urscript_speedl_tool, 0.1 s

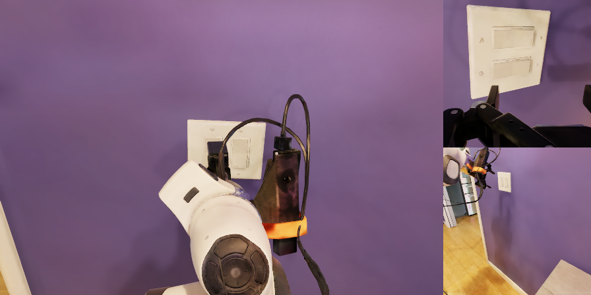R -5 686 684, -7 50 87, 4 87 -49, 89. Camera 1107, 0 67 75, 100 0 0

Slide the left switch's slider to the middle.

speedl(in_tool([-0.002, -0.007, 0.000, 0.00, 0.00, 0.00]), a=5)
rq_move(0)
